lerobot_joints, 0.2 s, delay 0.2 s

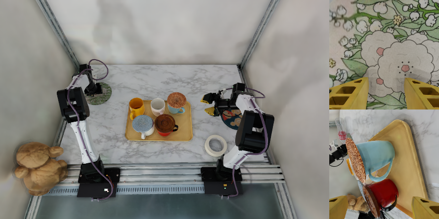R joints -12 93 61 -46 -57 20, 332 -236 132, 30 79 -54, -31 -46 -84, 65. L joints 13 132 104 -43 -1 1, 505 413 15, 30 8 -95, 20 -98 -2, 35. Camera -189 -13 951, 52 -1 -85, -1 -100 0
{"right_j1.pos": -12.0, "right_j2.pos": 93.3, "right_j3.pos": 60.8, "right_j4.pos": -45.9, "right_j5.pos": -56.7, "right_j6.pos": 20.4, "right_grip.pos": 70, "left_j1.pos": 12.7, "left_j2.pos": 132.4, "left_j3.pos": 104.0, "left_j4.pos": -43.4, "left_j5.pos": -1.1, "left_j6.pos": 1.0, "left_grip.pos": 38}

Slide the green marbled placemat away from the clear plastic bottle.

{"right_j1.pos": -14.5, "right_j2.pos": 77.8, "right_j3.pos": 51.4, "right_j4.pos": -34.1, "right_j5.pos": -27.5, "right_j6.pos": 53.4, "right_grip.pos": 54, "left_j1.pos": 2.6, "left_j2.pos": 133.5, "left_j3.pos": 105.7, "left_j4.pos": -45.3, "left_j5.pos": -1.0, "left_j6.pos": 0.6, "left_grip.pos": 38}
